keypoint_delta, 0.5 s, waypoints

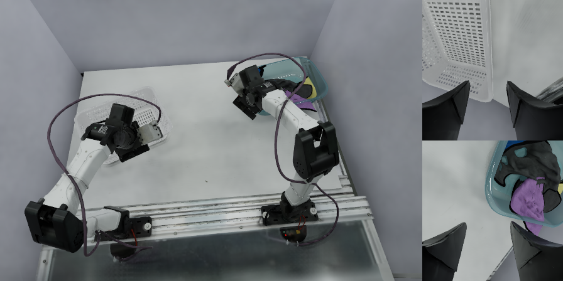R 169 843 594, 4 84 54, 65 -43 62, 65. L -320 825 411, -1 92 39, 42 35 -84, 56. Camera 993, -2 89 47, 100 2 0

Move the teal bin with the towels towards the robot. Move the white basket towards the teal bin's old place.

R500587559503499502497503496 L501579543498499504501502496
